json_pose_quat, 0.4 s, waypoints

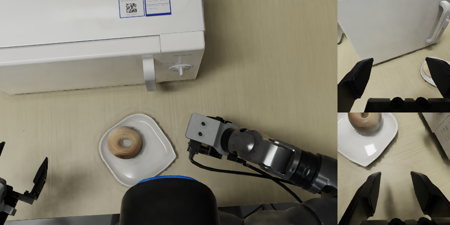R 200 -57 63, 26 58 -77, 93 -36 5, 44. L 164 272 184, 89 -37 -26, -39 -92 -1, 82. Camera 99 7 959, 16 -1 -99, -6 -100 0
{"right": {"position": [0.200, -0.057, 0.063], "rotation": [0.171, -0.771, -0.541, -0.289], "gripper": 0.044}, "left": {"position": [0.164, 0.272, 0.184], "rotation": [0.118, 0.777, -0.158, 0.597], "gripper": 0.082}}

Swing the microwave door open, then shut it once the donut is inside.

{"right": {"position": [0.198, -0.044, 0.062], "rotation": [0.173, -0.775, -0.533, -0.292], "gripper": 0.082}}
